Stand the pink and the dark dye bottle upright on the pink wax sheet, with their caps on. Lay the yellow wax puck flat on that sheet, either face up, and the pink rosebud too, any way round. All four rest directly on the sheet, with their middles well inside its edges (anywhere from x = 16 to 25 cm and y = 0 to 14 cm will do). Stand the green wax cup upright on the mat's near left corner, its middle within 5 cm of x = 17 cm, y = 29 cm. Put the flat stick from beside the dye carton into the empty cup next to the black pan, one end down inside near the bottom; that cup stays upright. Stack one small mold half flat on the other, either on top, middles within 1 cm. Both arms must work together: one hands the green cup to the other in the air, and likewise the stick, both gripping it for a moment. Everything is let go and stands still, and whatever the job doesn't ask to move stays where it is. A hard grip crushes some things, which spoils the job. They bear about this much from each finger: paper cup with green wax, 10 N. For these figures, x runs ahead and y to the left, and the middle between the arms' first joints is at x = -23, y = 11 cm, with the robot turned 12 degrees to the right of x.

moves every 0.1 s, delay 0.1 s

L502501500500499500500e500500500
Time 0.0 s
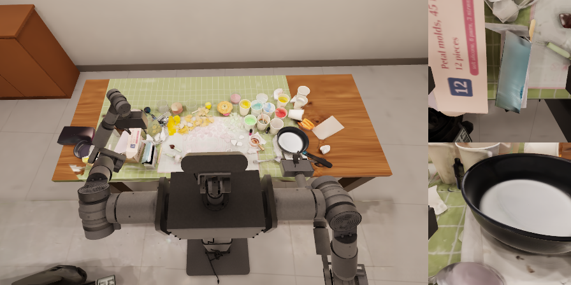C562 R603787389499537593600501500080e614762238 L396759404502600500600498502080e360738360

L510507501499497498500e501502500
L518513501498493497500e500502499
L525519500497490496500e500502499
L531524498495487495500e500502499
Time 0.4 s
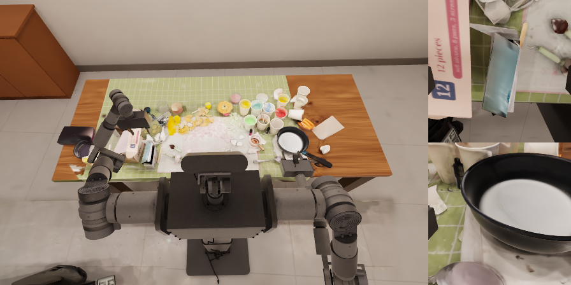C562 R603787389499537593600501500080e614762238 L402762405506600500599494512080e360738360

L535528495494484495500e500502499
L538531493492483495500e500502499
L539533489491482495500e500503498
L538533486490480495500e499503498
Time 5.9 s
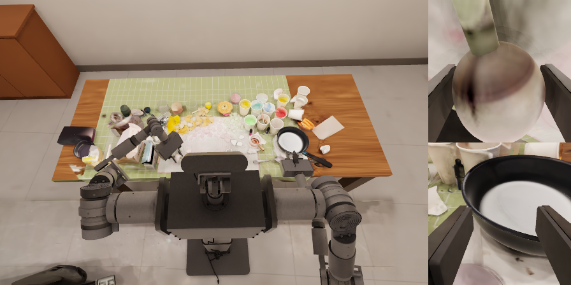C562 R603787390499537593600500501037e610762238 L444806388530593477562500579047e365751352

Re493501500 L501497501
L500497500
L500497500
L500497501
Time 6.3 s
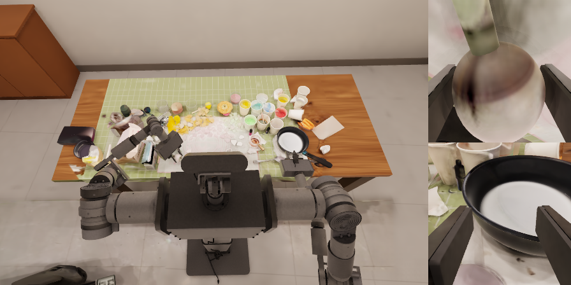C562 R602786390499537593600500501037e609763238 L444805388530593477562500579047e365750352

L500497501
L500498500
L501498500
hold
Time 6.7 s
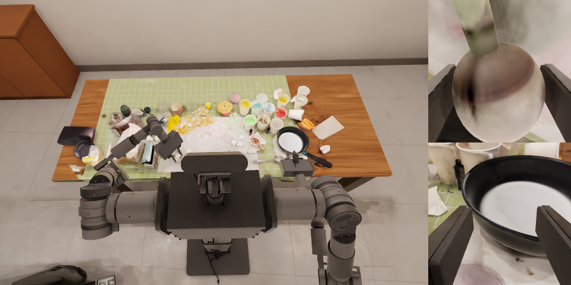C562 R603787390499537593600500501037e609763238 L444804388530593477561500579047e365751352

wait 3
L506500502501499500500e506504499
L521501506502495500500e523514498
L542502508502490500500e545526494
L558500507502486499500e565532489
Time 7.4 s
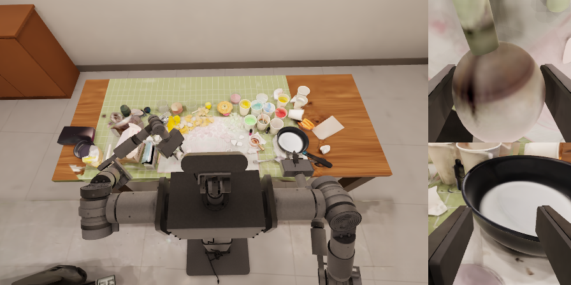C562 R603787390499537593600500501037e609763238 L451803392530594483555498584047e375755351

L567495504501482498500e576532483
L566491501499479497500e579527479
L559489497497480497500e575519477
L547490495496484497500e561511479
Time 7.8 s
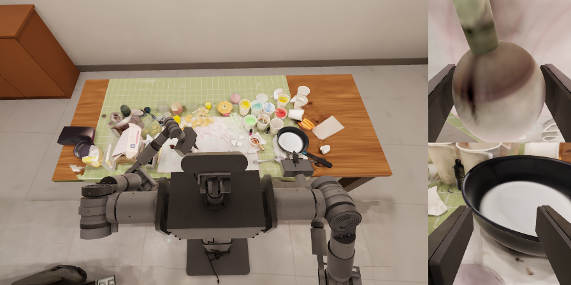C562 R603787390499537593600500501037e609763238 L474801395534594493527497596047e401765346

L530492495497490497500e539505486
L513496496499496498500e516502493
L504499498
hold
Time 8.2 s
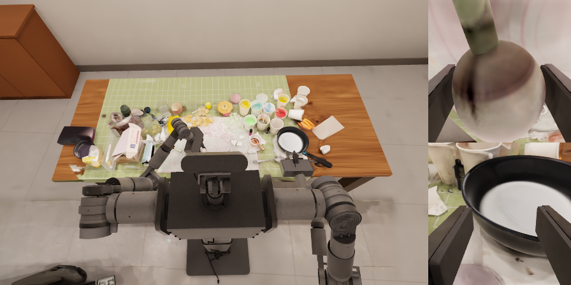C562 R603787390499537593600500501037e609763238 L482799394537593494519499598047e413767342

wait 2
R495500502500499501500e501502503
R483502509499497504500e502508511
R467503518498494507500e504516523
R452501526497491509500e507522536
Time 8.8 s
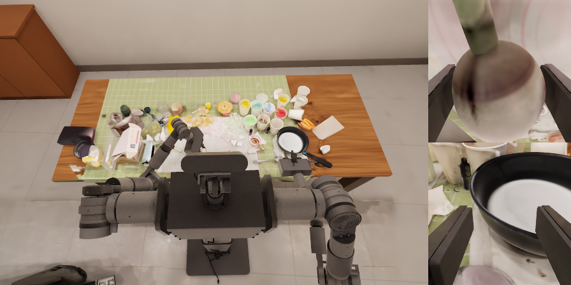C562 R596788393494539592600505505037e609766244 L482799394537593494519499598047e413767342

R440499531496489510500e509526547
R432497533495487510500e511527558
R428496531494486508500e512525567
R431495528492485505500e514521574
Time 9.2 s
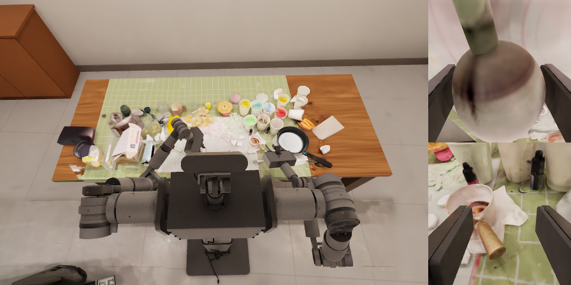C562 R568789403471545585595522520037e613775265 L482799394537593494519499598047e413767342

R437495525491486502500e515516581
R450496523491488498500e516508584
R463498521491490493500e517500585
R480499521491494490500e517492584
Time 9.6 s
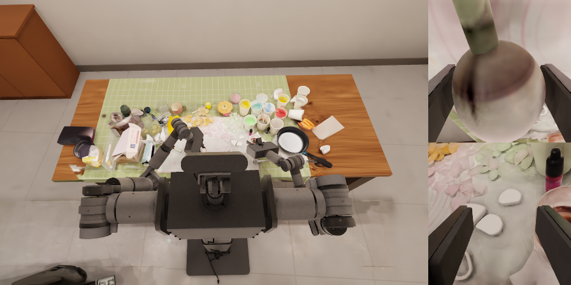C562 R545791410458559569591526533037e618779297 L482799394537593494519499598047e413767342

R495498522492498488500e516485579
R508497523493501486500e515480572
R517495523495503485500e514476564
R523492522497504487500e513476553
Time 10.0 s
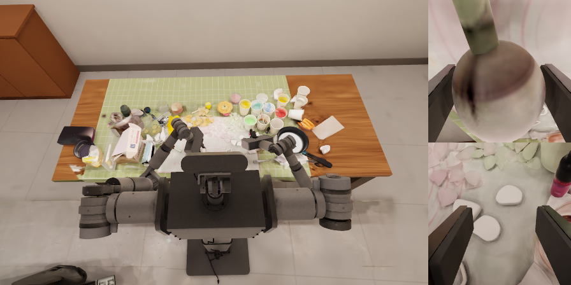C562 R546792417471574561595512530037e623773325 L482799394537593494519499598046e413767342

R524491519498505489500e511477542
R521492515499505491500e508482531
R513494510500503495500e504489518
R505496505e502495507
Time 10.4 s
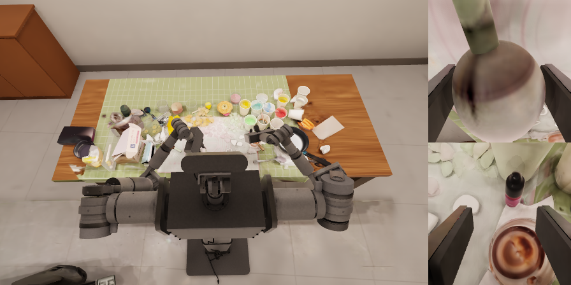C562 R554790423484578560597501524037e626767339 L482799394537593494519499598046e413767342

R502499502
hold
hold
hold
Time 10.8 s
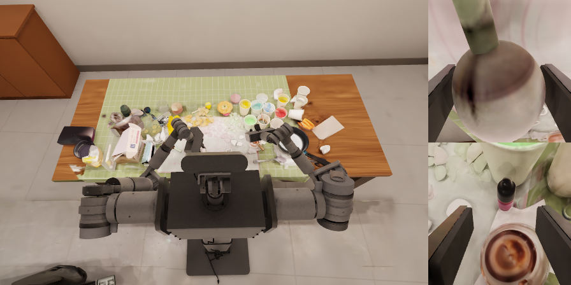C562 R555790423485578560597500523037e627766340 L482799394537593494519499598046e413767342

hold
R500504504 L500506500
R500508508 L500512500
R500510510 L499514500e485500504
R500509508 L499511500e482498507
R500509507 L495509501
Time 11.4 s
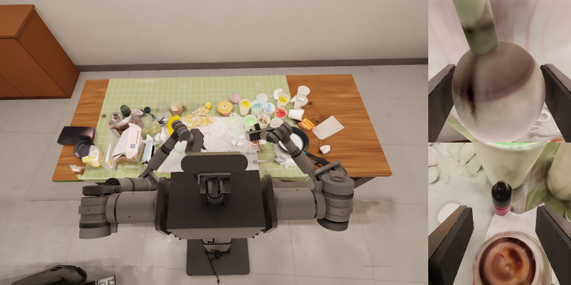C562 R556793427486579560597501523037e627766340 L481804393537592493518500598046e410768341

R499511508 L498507501
R498512508 L500506500
R497512508 L500506499e488497507
R497512508 L499506500e486496508
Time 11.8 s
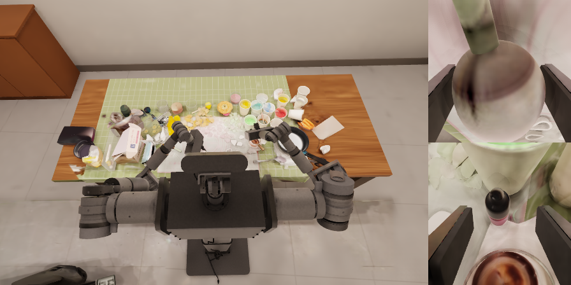C562 R555798430486578560597501523037e626766340 L482807393538592493518500598046e407768342

R498511508 L496507501500500502500
R498511508 L499506501
R498511507 L500506500
R498508505 L500505500e492498504
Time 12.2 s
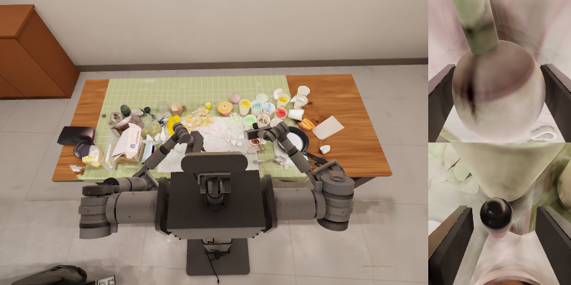C562 R554802434486579560597501523037e625767340 L481809393537593493518500598046e404767343

R498506504 L500504500e491497505
R499503502499500499477 L498502501500500500516
R499501500499500499477 L499500500500500500516
R499500500500500500491 L499500500500500500506
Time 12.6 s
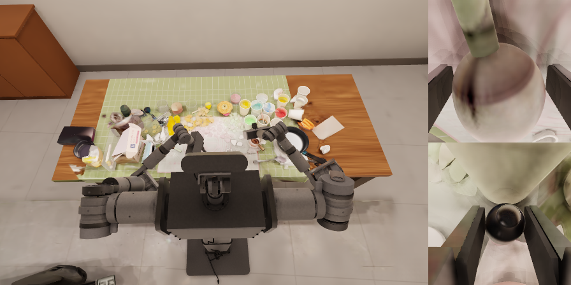C562 R554804435486579560597500523020e624767340 L481810393537593493518500598062e402767344

R499500500500500500494
R499500500500500500494
R500500500500500500494
R500494498500500500504 L500495500
R500488497 L499491500
R500485498 L499489501
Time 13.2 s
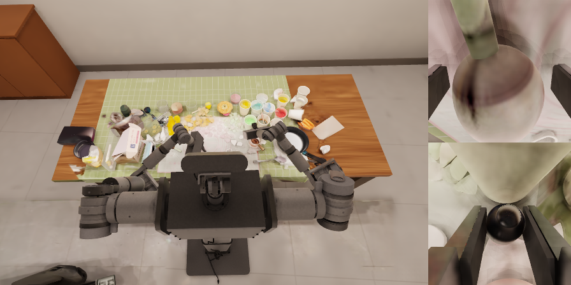C562 R554802434487579559597499523020e623766341 L481809393537593493518500598062e402766344

R501485499 L500488501
R501485498 L500488501e496494509
R500485498 L500488501e495493510
R500485498 L497488502
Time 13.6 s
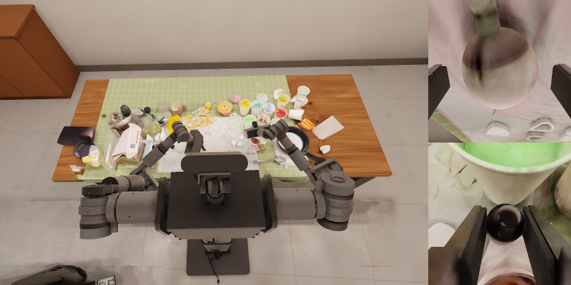C562 R554796433487579559597499523020e623765343 L481804393537593493518500598062e402765347

R500490499 L499492501
R501491497 L500491501500500500494
R502489494 L499488500500500500494
R502487493 L499485501
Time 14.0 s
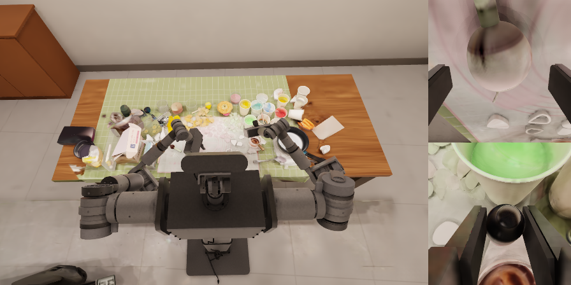C562 R554792431487579560597499523020e624764344 L480800393536593493518501598057e401763349

R502487493 L499485501
R502488493 L500485501e497492510
R501489494 L500487501e497492509
R501494498 L498493502
